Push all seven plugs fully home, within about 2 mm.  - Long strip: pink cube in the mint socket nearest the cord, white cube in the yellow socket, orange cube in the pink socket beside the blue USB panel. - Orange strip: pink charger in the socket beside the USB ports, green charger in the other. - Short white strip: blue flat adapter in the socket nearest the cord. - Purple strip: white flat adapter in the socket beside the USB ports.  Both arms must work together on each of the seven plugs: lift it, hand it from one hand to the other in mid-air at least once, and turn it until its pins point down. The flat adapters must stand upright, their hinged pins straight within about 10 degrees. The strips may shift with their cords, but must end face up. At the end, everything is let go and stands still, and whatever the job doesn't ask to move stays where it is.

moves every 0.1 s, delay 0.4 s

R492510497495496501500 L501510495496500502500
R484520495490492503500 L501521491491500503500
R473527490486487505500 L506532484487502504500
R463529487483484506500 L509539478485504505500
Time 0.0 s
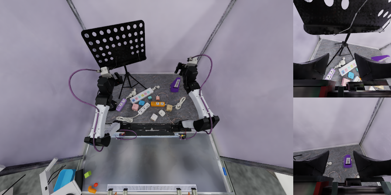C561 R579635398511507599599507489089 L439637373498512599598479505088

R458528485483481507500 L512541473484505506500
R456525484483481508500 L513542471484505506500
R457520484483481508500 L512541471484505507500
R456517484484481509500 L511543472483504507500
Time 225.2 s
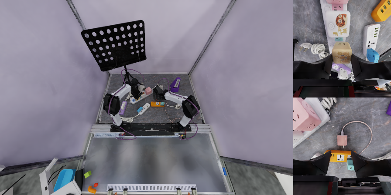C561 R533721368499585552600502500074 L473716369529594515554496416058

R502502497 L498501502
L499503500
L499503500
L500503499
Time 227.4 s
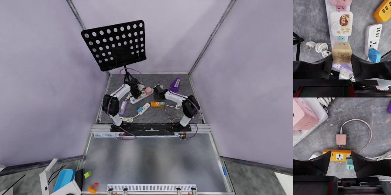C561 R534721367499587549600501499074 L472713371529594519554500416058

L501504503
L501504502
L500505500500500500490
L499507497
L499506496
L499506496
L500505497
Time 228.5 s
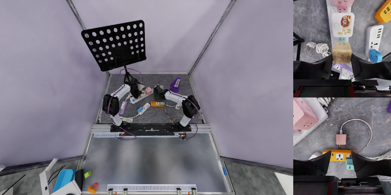C561 R534722367499587549600501499074 L472714372529594520555501416058

L500503498
hold
hold
hold
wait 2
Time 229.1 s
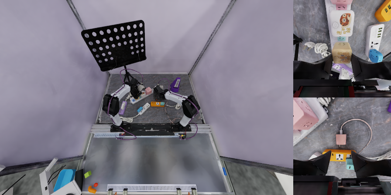C561 R534722367499587549600501499074 L471715371529594519555500416058

L501501501
L501501502
L501503502
L501503502
L501503501
L500503500
L500503499
L500502499
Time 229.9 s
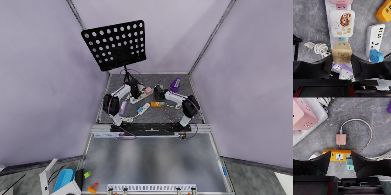C561 R534722367499587549600501499074 L471716371529594519555500416058

hold
hold
hold
hold
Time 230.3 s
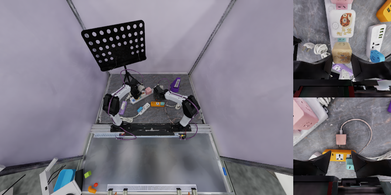C561 R534722367499587549600501499074 L471717371529594519555500416058

L500503499
L500507499
L501507500
L501508500499500500490
L501509499
L499512497498500501490
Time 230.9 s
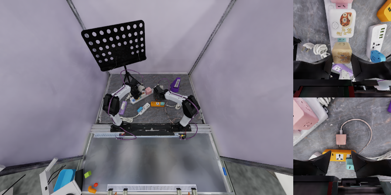C561 R534722367499587549600501499074 L471718371529594519555501416058

L498515495496500502490
L498515494496500502490
L497518492495500503490
L496522490494500503490
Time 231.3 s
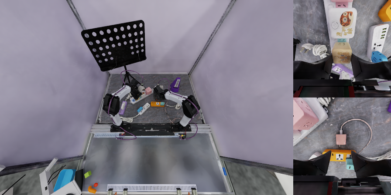C561 R534722367499587549600501499074 L471719371529594520555501416058

L495522490493500503490
L494525488492500504490
L494526487491500505490
L494524486491500505490
L493527485490500505490
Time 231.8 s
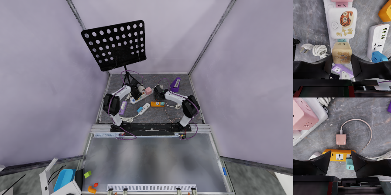C561 R534722367499587549600501499074 L471720371529594520555501416058

L492530483489500506490
L491532482489500506490
L491534481488500506490
L490537479487500507490
L489539478486500507490
L500500500500500500490
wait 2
L500502499
R498501503501499501500 L500502499
R496502507 L500502499
R496507510 L500502499499500500531
R496512511 L500502499500500500531
R497517512 L499503495498500501526
R497521511 L497504491496500502500
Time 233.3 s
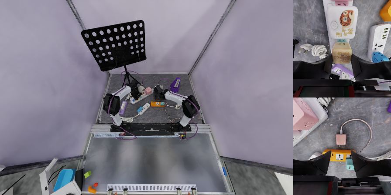C561 R534722368499587549600501499074 L471721371529594520555501416058

R497522510 L497494490495500502500
R497522510 L496485489495500502500
R497522508 L497475492496500502500
R497521507 L500468498
